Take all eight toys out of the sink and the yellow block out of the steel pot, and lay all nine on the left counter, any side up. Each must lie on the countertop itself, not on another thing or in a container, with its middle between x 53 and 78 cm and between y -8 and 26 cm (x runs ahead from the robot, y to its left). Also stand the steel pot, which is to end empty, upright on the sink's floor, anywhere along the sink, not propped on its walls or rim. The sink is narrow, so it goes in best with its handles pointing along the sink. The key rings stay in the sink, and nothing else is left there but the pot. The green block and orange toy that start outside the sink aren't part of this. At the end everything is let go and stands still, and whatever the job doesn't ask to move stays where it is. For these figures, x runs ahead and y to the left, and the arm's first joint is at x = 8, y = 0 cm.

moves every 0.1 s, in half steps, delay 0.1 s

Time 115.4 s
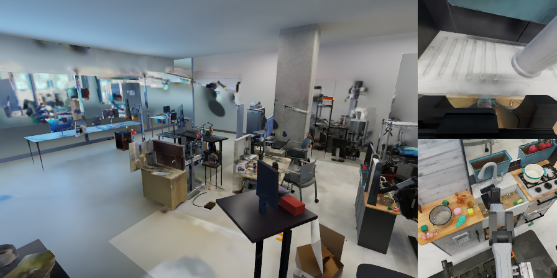C515 R999847845441564549554485583057

R495498498
R496500495
R497500497
R497500497
R497500497
R497500497
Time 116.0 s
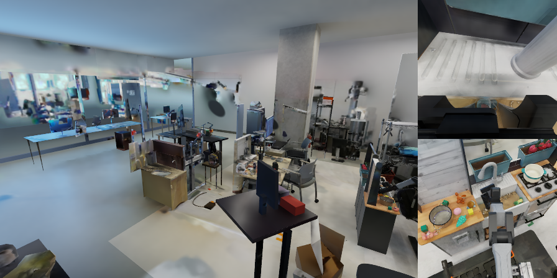C515 R999847845441564549554486583057

R497500497
hold
R497500499501500502495
R497500499503500501495
R499502498502500499492
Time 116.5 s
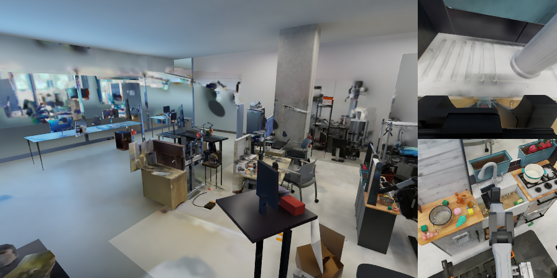C515 R999847845441564549555486583052

R501504497500500500492
R504506498499500498495
R504506498499500498492
R502504499500500500492
R502504499500500500492
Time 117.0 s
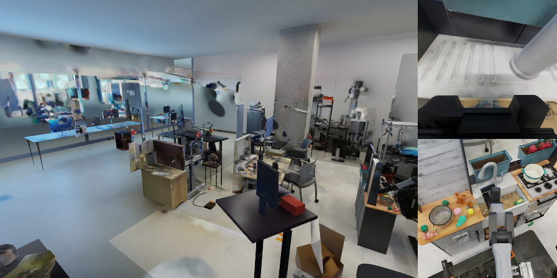C515 R999846845441564550555486583033

R501504497499500498492
R501504497499500498492
R502502499500500500492
R503502501500500500495
R498470505503500501492
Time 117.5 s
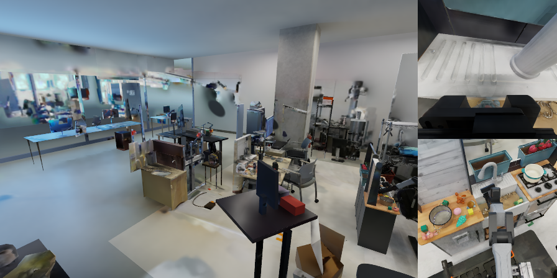C515 R999847845441564550555486583023

R493436508506500504495
R498414501505500502495
R498388501505500502506
R496356502509500505500
R493328503511500506500
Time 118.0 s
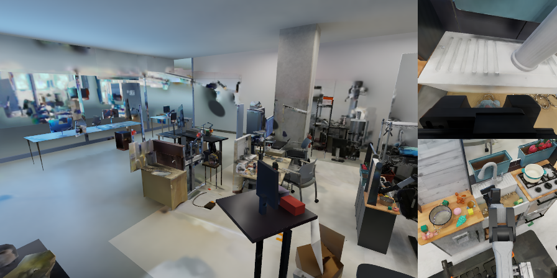C515 R999844840442567547554488583023

R487348515512500508500
R484338508516502510500
R485336483513502509500
R485340448510504508500
R470334435515506513500
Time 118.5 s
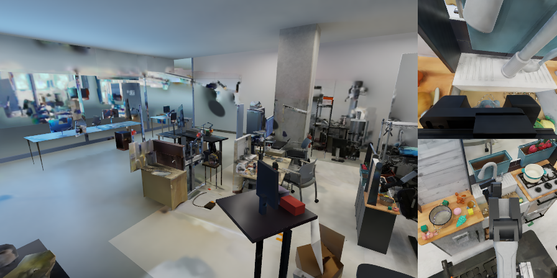C515 R999823835442565548555487583023

R470366459514506511500
R467382447512508512500
R472392429510510513500
R477402420508512512500
R464400426510512513500
